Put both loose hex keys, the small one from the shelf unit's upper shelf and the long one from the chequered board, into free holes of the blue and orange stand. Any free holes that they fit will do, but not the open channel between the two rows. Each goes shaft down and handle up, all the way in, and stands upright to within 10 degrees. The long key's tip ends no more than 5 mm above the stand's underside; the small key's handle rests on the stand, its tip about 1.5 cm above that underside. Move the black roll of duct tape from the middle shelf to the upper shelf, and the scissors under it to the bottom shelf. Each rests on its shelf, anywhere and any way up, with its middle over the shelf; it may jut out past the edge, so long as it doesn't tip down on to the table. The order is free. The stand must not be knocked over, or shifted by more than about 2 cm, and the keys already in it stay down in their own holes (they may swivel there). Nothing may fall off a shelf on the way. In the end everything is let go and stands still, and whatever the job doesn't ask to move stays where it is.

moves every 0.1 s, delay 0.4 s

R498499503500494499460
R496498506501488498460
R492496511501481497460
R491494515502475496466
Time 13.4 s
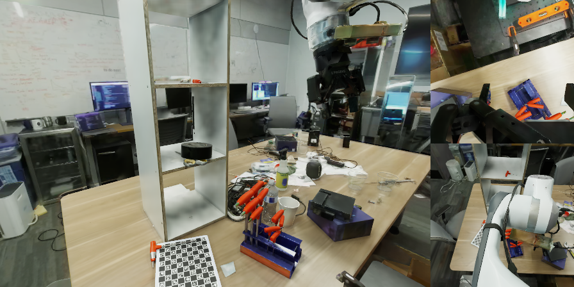C517 R577525374521595479408513464080e612460280

R489493519502472495475
R488492522502471495483
R486492524502471495491
R486491525502471495500
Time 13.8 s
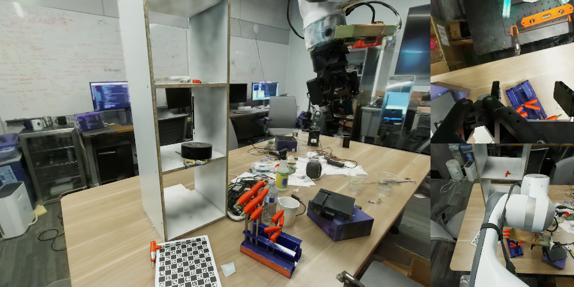C517 R576524374524595481412513454057e612460281

R484490526502471495500
R483490527502471495500
R482489528502470495500
R480489529502470495500
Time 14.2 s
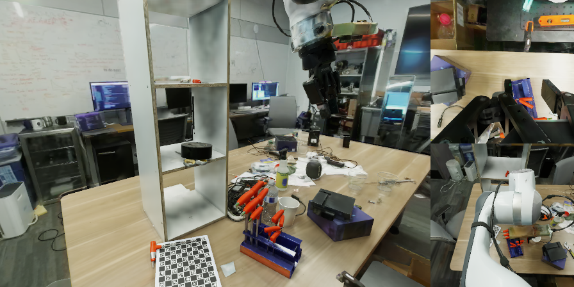C517 R572523379532594490429517432035e611459284

R479488531502470495500
R477487532502471495500
R475486534502471495500
R473485535502471494500
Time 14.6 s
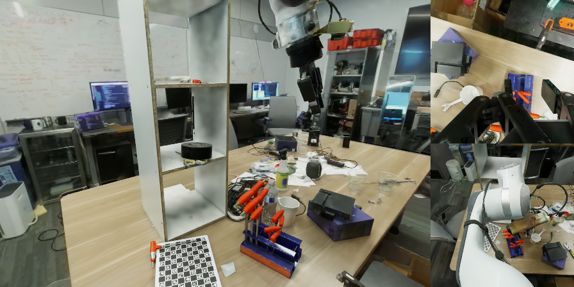C517 R566520385537593502452521415035e609459287

R470484536502470494500
R468484537502470494500
R466483538502471494500
R465482538502471494500
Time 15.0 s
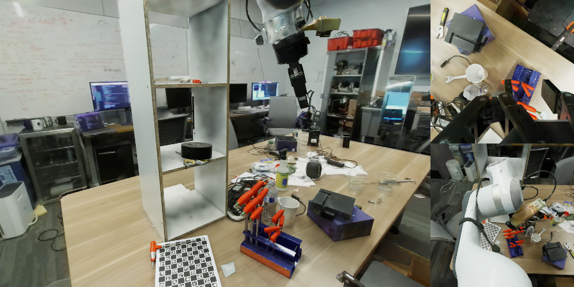C517 R560517392539591514478524405035e607458290

R464481538502471494500
R463481537502471494500
R473486528502479495500
R472485527502480495500
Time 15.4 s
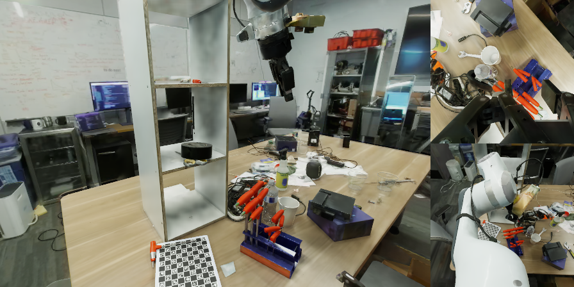C517 R550513402537589527508526404035e604458294

R469484528503478494500
R474486524502482495500
R470485525502480495500
R467484527503478495500
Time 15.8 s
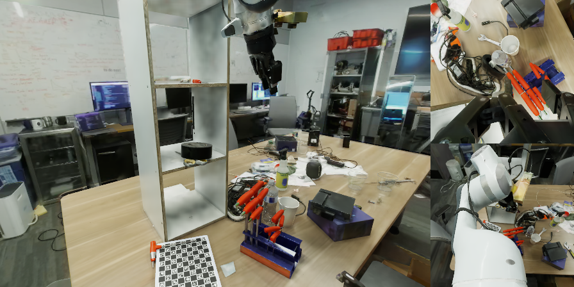C517 R541509410533587537532527409035e600458298

R471485524503482495500
R469484525503481495500
R465483526503478494500
R471486522503482495500
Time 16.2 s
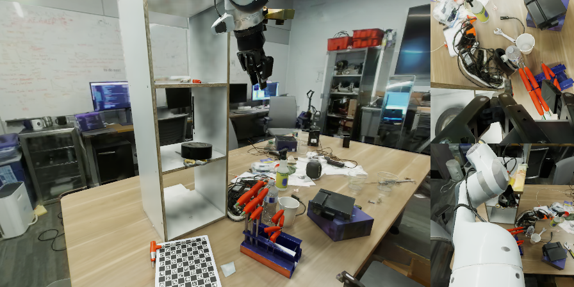C517 R533505416529585544550526417035e597458301

R470485522503480494500
R468485523503477494500
R466483524504474493500
R466483523505473492500
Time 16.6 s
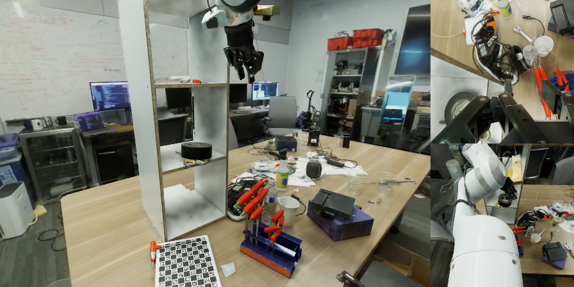C517 R524502421523583551566526429035e594459304

R468484521505472492500
R470486519505472492500
R472487517505472492500
R475487516505472492500
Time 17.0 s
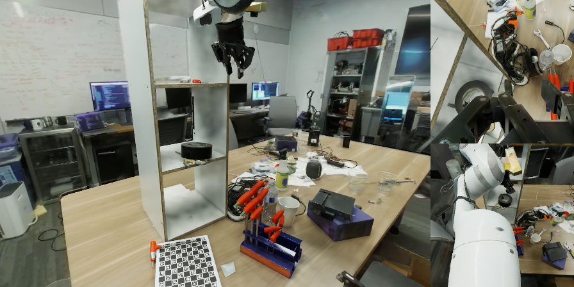C517 R515498427515580558581524446035e591460307

R477488515505472492500
R478490514505472492500
R479492512504472492500
R481494509503474493500
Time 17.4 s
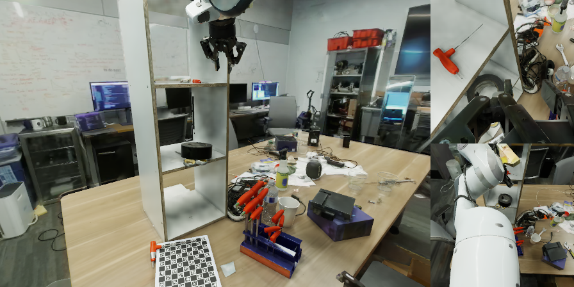C517 R506494431504577564594519472035e590460308

R486497506502480495500
R489498505502482496500
R490499504502483497500
R490500503502483497500
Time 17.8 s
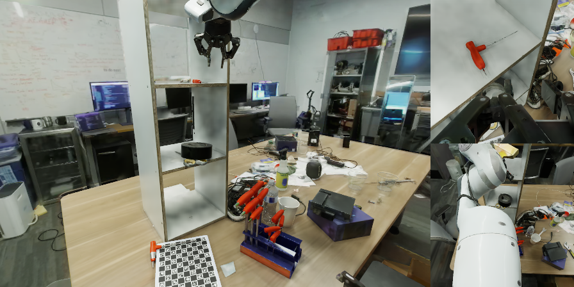C517 R499490435493573568599511499035e590460309

R493501503501486498500
R493501502501486497500
R493500502502485497500
R493500502502486498500
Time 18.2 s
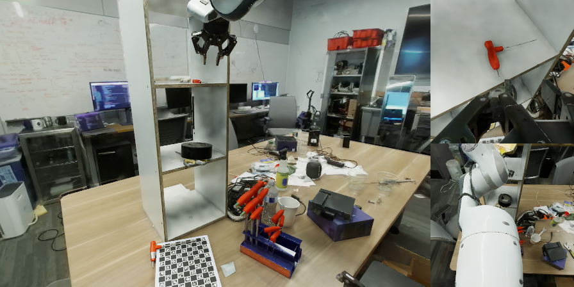C517 R496488436484572568598505517035e590460309

R496502502501490499500
R498503501500494500500
R499503500500497501500
R499503500
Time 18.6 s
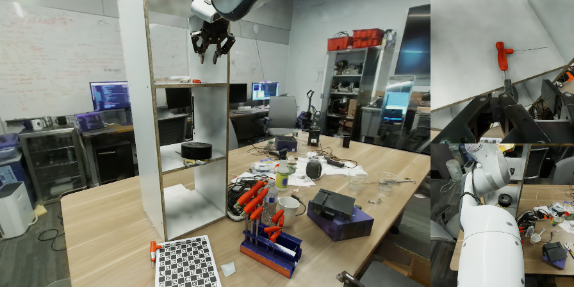C517 R493487437478571567595501530035e590460310

R499504500
R500504500
R501503500
R501502499
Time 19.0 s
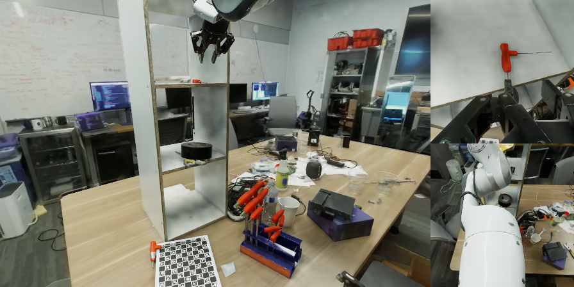C517 R493487437476571567594499535035e590460310

hold
R501499498
R501499498
R501499498
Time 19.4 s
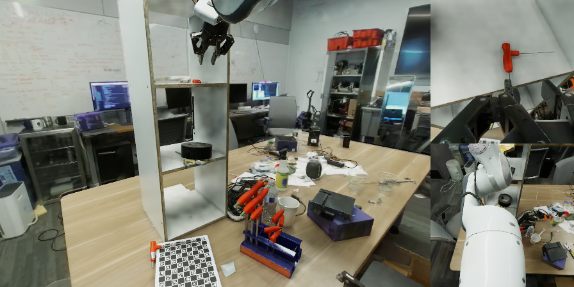C517 R492488437474570566593500536035e590460310

R501499498
R501499498
R501499498
hold
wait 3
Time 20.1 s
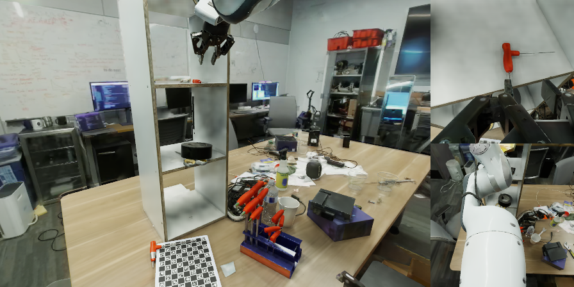C517 R492488437474570566593500536035e590460310

hold
R493507509499499499500
R487513518
R480520528500498500500
R473524538500498500500
R474522540
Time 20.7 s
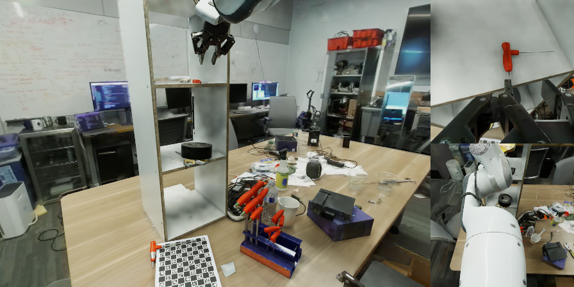C517 R492488437474570566593500536035e590460310

R477519537501498500500
R481514531
R485511526
R488510522
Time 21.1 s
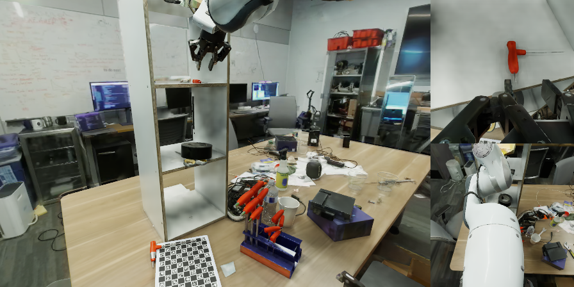C517 R489494441473571565592500538035e587461313

R489510520
R491507517
R492503514
R493500512
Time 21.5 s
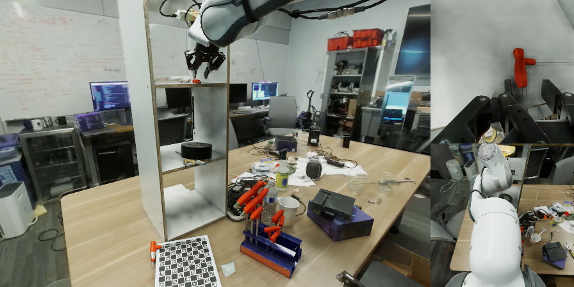C517 R485499447472572564592500540035e583464318

R494498510
R494498510501500501464
R494499510501500501464
R494500509501500500467
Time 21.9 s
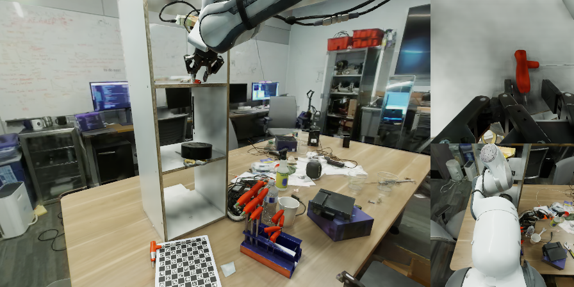C517 R484502449472571564592500540035e581465320

R496501507500500500475
R497501504500500500484
R499500501500500500487
R500500499500500500487
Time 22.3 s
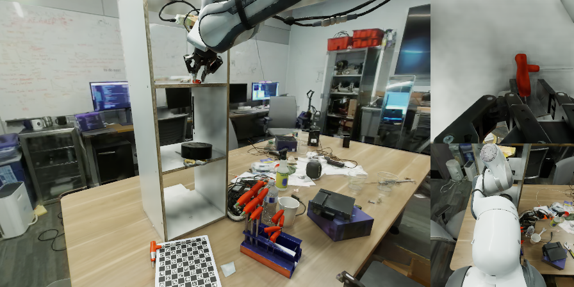C517 R484501450472571565592500540020e581465321

R501500498500500500487
R501500498
R501500498
R501500498
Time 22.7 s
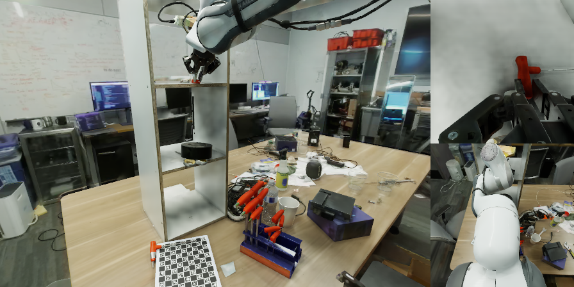C517 R482502452472571565592500540013e579466322

R501500498
R502488496
R503476494
R507466485
R512462474
R511473475
R509484479498501498490
R506496485497501498490
R505504490497501498490
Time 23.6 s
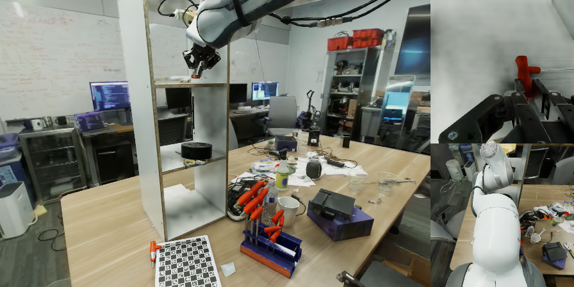C517 R482496452471569566592501540013e580466322

R504505492498501498490
R504504493
R503503493
R503501494
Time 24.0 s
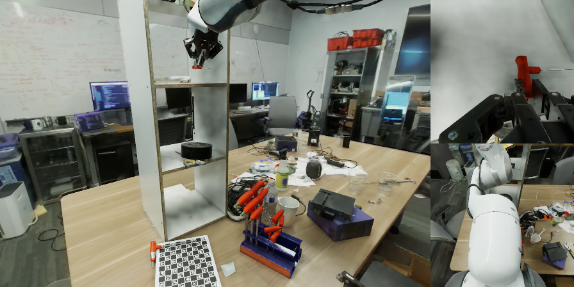C517 R484489448471569566592501540013e582464319

R503500495
R503499497
R502499499
hold
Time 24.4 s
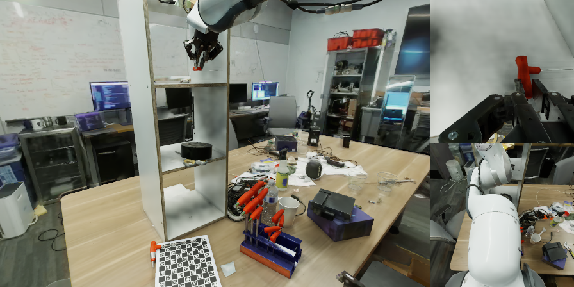C517 R484491447472571565592500540013e582464318

hold
hold
hold
hold
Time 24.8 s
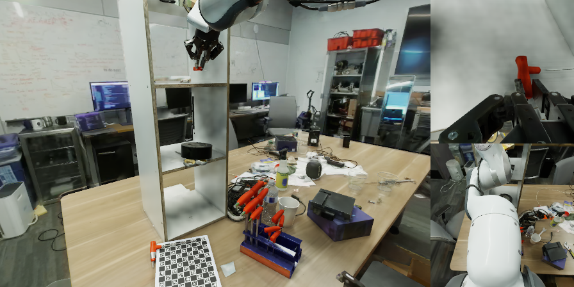C517 R485490446472571565592500540013e583463318

hold
hold
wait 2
R500502493502504503490
R501504486504508506490
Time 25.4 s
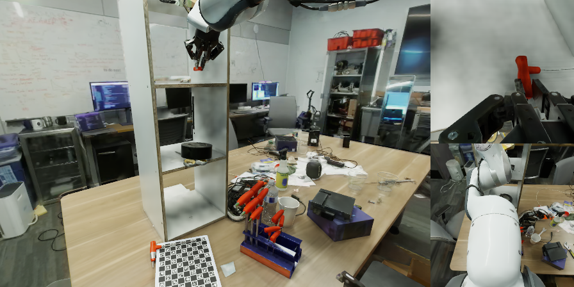C517 R485490446473571565592500539013e583463317

R502507475506513510490
R504510465508516513490
R508512459509517515490
R511514456510518516490
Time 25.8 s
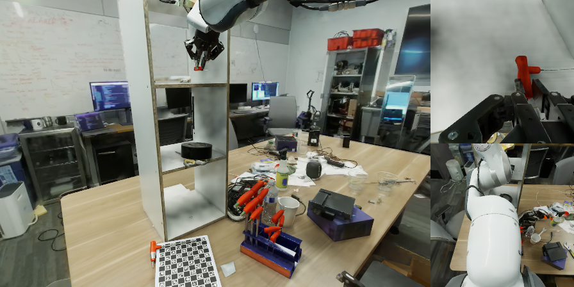C517 R485491445474570566593500537013e583463317

R515517455510517517490
R517519455510517518490
R519522455509517518490
R522523456509517518490
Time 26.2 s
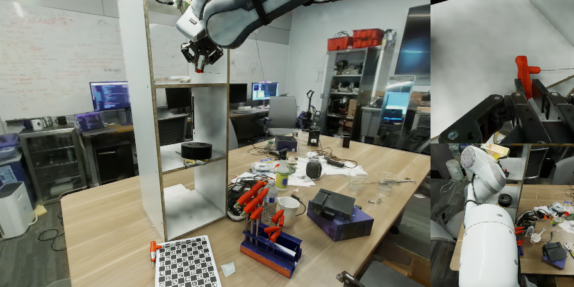C517 R486493438480561576598508519013e587461311

R520516468506512513490
R522516470506512512490
R524517471507513513490
R522515475506511511490
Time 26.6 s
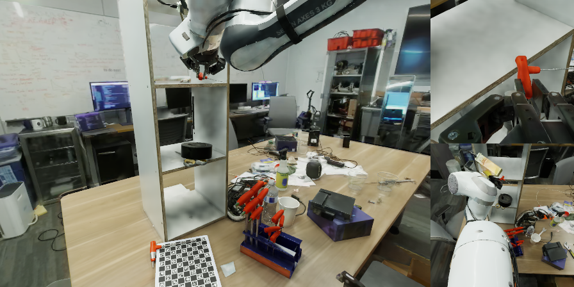C517 R489499426485550586597524503013e593459303

R523519473506511512490
R526521472507511512490
R527521474507511512490
R528524473507510512490
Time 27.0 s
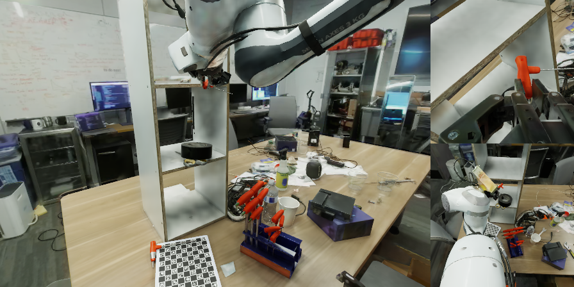C517 R493506417491542590593536493013e597458297

R529525473507510513490
R530526473508510513490
R524517480506507509490
R524517481506507509490
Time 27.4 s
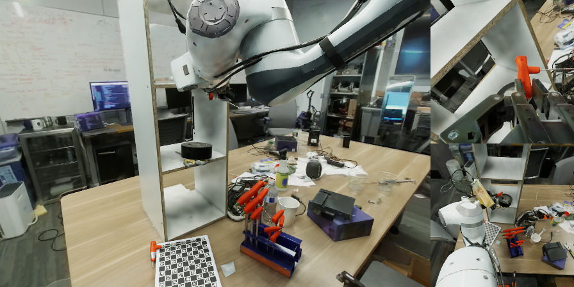C517 R499513409496536593587548485013e600458293

R525518481506508511490
R527523479507509512490
R520517483506507509490
R520519483506507509490
